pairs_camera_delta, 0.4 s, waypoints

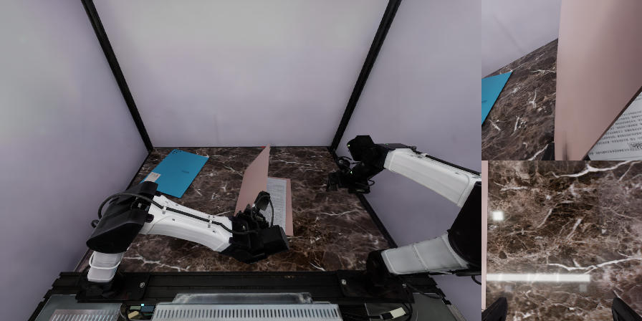R 382 113 687, -7 54 84, 100 9 2, 84. L 33 169 627, 5 -38 92, 90 41 12, 15. Camera 675, -1 -76 -65

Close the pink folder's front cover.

R: position x=+20 y=-16 z=-1 rotation rx=+6.3 ry=+0.7 rz=-5.0 grip=+1 | L: position x=+24 y=+19 z=+12 rotation rx=+2.0 ry=-8.5 rz=+18.5 grip=-1
